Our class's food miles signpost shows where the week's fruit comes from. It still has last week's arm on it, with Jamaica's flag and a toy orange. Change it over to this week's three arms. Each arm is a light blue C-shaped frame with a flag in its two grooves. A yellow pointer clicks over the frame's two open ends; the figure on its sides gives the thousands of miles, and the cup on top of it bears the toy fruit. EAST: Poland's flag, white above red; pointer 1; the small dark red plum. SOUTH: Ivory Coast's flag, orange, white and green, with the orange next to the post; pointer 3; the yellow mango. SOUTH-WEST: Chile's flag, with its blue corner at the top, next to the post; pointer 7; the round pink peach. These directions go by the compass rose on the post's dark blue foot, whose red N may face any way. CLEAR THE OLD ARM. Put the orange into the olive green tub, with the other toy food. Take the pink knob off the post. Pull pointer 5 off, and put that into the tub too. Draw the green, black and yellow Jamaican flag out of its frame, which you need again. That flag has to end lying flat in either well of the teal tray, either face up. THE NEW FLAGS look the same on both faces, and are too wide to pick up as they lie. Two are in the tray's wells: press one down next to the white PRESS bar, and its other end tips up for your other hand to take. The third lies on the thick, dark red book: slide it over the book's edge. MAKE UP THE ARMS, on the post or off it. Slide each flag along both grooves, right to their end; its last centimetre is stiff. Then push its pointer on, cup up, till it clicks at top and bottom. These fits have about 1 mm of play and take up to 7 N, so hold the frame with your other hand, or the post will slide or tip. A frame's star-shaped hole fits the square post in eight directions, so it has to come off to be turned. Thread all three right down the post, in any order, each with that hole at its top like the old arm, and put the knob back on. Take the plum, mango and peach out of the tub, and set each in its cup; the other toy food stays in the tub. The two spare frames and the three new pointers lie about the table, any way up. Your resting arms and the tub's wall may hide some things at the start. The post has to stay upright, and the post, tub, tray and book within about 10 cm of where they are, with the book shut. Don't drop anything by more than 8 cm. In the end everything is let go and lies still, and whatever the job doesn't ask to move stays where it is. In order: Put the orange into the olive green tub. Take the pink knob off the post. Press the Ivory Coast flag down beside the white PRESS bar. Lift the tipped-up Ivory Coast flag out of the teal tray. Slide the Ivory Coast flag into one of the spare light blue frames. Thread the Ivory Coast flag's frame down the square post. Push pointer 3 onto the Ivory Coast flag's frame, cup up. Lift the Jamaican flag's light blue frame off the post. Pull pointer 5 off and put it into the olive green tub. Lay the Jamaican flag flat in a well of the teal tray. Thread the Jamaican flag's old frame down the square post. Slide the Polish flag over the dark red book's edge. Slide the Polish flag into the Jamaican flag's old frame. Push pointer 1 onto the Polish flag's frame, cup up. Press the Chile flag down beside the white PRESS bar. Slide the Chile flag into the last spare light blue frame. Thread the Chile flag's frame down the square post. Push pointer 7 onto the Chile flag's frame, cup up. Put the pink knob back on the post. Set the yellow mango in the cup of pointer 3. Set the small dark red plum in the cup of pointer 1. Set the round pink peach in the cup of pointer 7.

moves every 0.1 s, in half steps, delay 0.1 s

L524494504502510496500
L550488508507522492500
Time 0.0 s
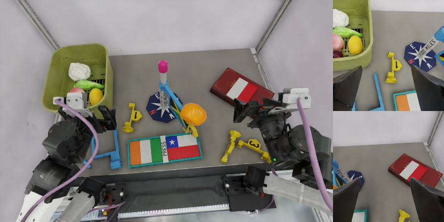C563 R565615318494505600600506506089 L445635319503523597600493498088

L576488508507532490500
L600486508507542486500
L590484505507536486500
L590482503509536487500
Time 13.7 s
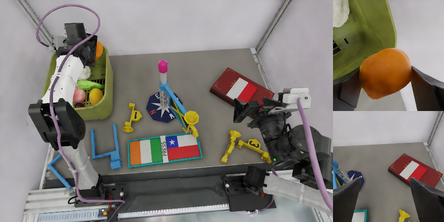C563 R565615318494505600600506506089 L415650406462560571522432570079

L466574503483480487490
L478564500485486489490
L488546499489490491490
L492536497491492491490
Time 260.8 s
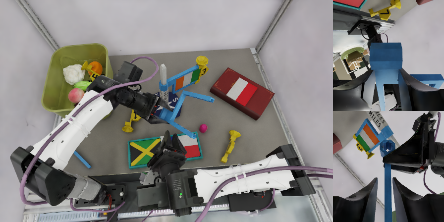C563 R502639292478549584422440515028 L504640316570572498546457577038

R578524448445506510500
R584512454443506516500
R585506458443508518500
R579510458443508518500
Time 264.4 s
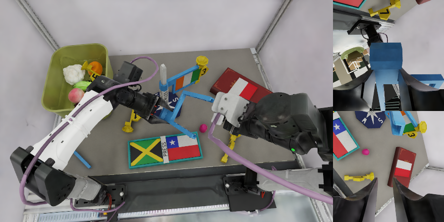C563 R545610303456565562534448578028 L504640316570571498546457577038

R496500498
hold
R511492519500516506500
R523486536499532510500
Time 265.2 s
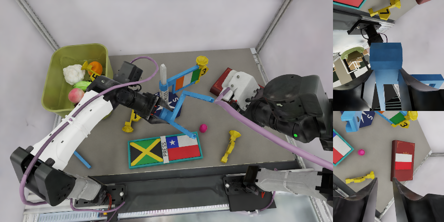C563 R551607310467563570555453569028 L504640316570571498546457577038

R525510564493550508500
R527516570492552505500
R526526574490552505500
R525530574490550505500
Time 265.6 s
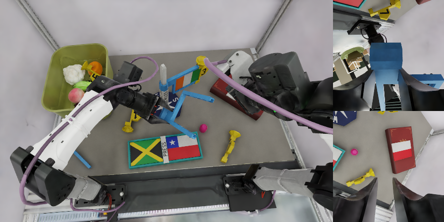C563 R555611323488569571573457553028 L504640316570571498546457577038

R525536574490546505500
R523542574490544505500
R514532557492532505500
R514536555494530506500
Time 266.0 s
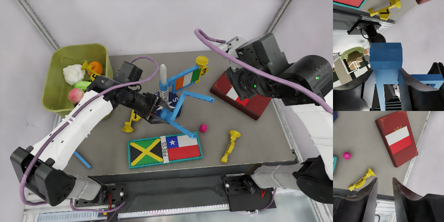C563 R559617333504574567583461538028 L504640316570571498546457577038

R516538557493530508500
R520538556494530506500
R522548560492532505500
R521552562492532505500
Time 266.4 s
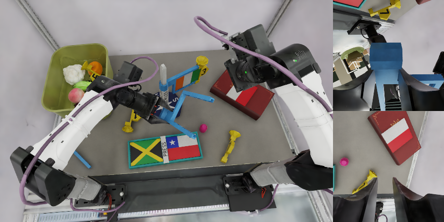C563 R563625343514578560590464525028 L504640316570571498546457577038

R524550560493530508500
R527552562493532508500
R527552562495532510500
R529554562495532510500
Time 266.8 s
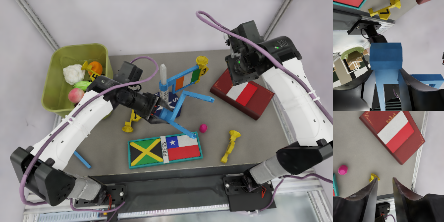C563 R568634352522582552594468511028 L504640316570571498546457577038

R533554563497532512500
R535554563499532512500
R535552563501532512500
R522534548503522508500
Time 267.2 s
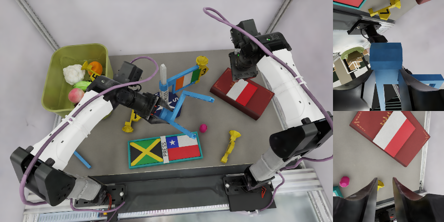C563 R575644362526585545596473495028 L504640316570571498546457577038

R524536548503522508500
R530538548505524510500
R542546557505528512500
R535538547503522508500
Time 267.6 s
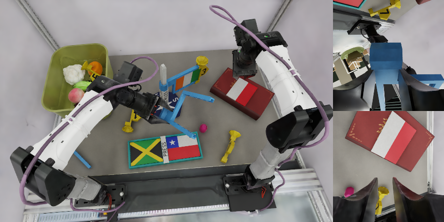C563 R580650369528587542596477483028 L504640316570571498546457577038

R533540547503522508500
R532538549505522510500
R542544555507526513500
R539538543505522510500
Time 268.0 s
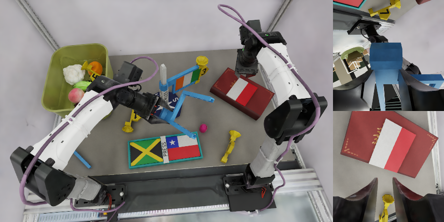C563 R585656375528588539594481473028 L504640316570571498546457577038

R539542541505522510500
R537540543507522511500
R544546551509526513500
R537538543507520509500
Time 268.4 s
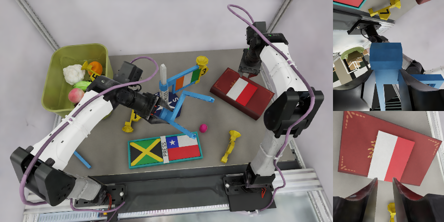C563 R592663381528589537591487461028 L504640316570571498546457577038

R543542537507520509500
R543542535507520509500
R547544540507520511500
R544542533505518508500
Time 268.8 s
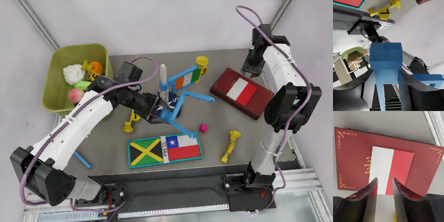C563 R600670386528589536587493450028 L504640316570571498546457577038

R538540527504516506500
R527530520504512506500
R521522520506510504500
R521520518504508504500
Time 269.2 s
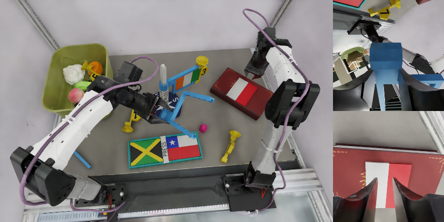C563 R606677390527590534582497442028 L504640316570571498546457577038

R521518514504508502500
R515514511
R512512507
R512512507500502500500
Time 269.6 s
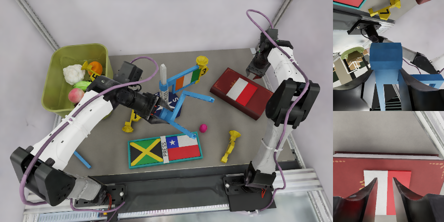C563 R609679391527590535579499439028 L504640316570571498546457577038

R514516505498504502500
R516520503
R514518501
R508512499
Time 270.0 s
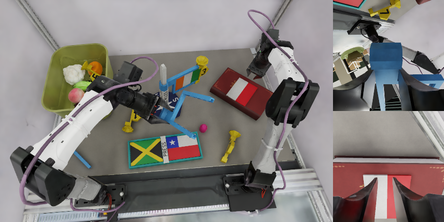C563 R611681392527590534578500438028 L504640316570571498546457577038

R504506498
hold
hold
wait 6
R500514500500500498532
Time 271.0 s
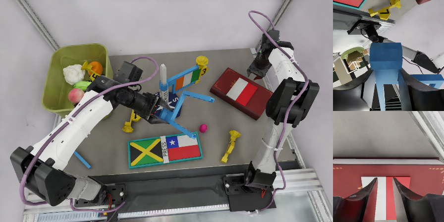C563 R611682392527590534578500438028 L504640316570571498546457577038

R500524500500500498532
R498534498500500498523
R496540496
R496532496
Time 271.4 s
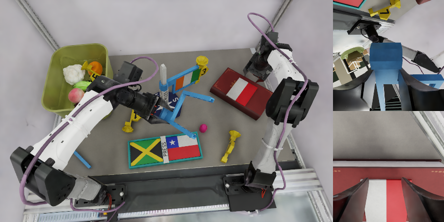C563 R611686392527590534578500438060 L504640316570571498546457577038

R496522500
R496514498
R494510496
R491508489
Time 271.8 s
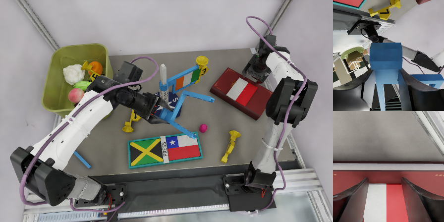C563 R611688393527590535578500438060 L504640316570571498546457577038

R487506485
R482502477
R478500470
R473502462
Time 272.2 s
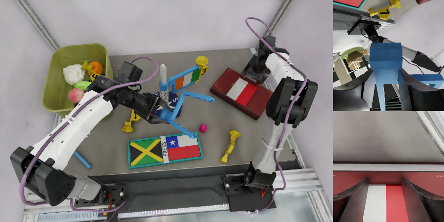C563 R611688392527589536578501438060 L504640316570571498546457577038

R467502453492502499500
R469502456490502501500
R467502455490500501500
R467502455490500503500
